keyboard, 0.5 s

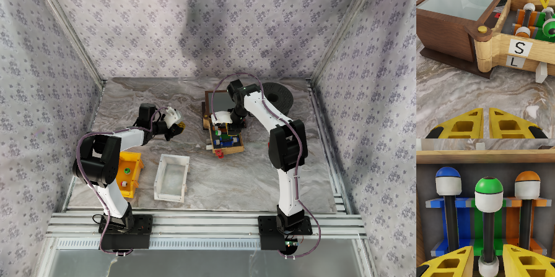R 89 847 516, -26 96 -3, -13 0 99, 23. L -115 852 539, 77 49 40, 45 3 -89, 2. Camera 952, 0 87 49, 100 0 0

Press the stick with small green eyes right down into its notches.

R> a1 f7 s2 L> x1
